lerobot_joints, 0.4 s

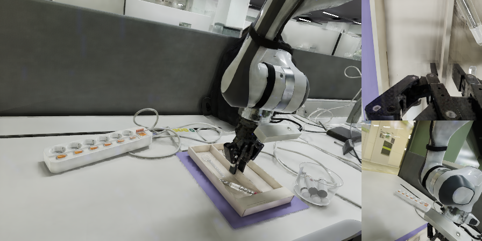R joints -11 30 -3 -134 11 165 -26, 479 -145 32, 0 0 -100, -1 100 0, 28. Camera 69 318 382, 80 -47 -37, -44 -88 17
{"j1.pos": -11.4, "j2.pos": 30.2, "j3.pos": -3.4, "j4.pos": -134.3, "j5.pos": 10.7, "j6.pos": 165.2, "j7.pos": -25.9, "grip.pos": 31}

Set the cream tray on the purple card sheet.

{"j1.pos": -9.6, "j2.pos": 19.8, "j3.pos": -6.0, "j4.pos": -137.1, "j5.pos": 8.5, "j6.pos": 157.4, "j7.pos": -24.2, "grip.pos": 72}
